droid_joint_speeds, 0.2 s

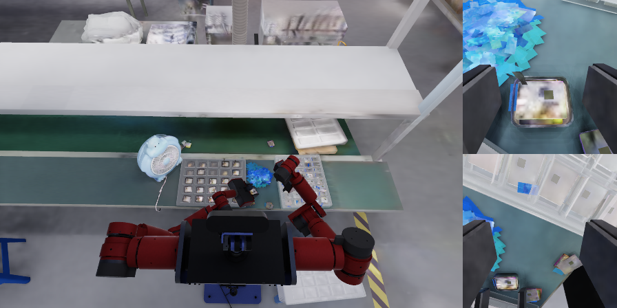R joints 143 -101 53 79 29 -125 -68, 388 -259 102, 0 -1 -100, -89 -46 1, 56. L joints -89 -119 149 -76 13 51 4, 377 -106 33, 35 -68 -64, -89 -46 0, 55. Camera -99 12 1324, 48 0 -88, 1 -100 0

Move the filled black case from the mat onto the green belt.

[0.00, 0.00, 0.00, 0.00, 0.00, 0.00, 0.00, 0.28, 0.01, 0.01, -0.03, 0.11, 0.01, -0.13, 0.01, 0.28]
